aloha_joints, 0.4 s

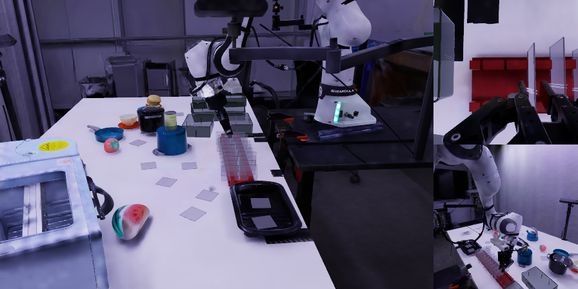R joints 5 24 1 -135 2 139 4, 394 48 55, -37 -1 -93, -1 100 0, 22. Camera 500 1313 534, -4 -92 -38, -100 5 0
[0.087, 0.427, 0.016, -2.363, 0.033, 2.428, 0.070, 0.25]

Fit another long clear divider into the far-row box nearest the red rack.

[0.087, 0.430, 0.016, -2.363, 0.033, 2.433, 0.070, 0.00]
